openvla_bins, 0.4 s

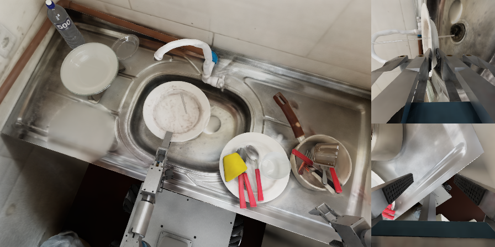R 412 314 797, 0 25 97, 50 84 -22, 93. L -57 46 874, 22 -77 60, -9 60 80, 9. Camera 912, 0 -26 -96

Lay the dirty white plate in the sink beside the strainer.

128 128 128 128 128 128 253 128 132 146 108 122 130 0
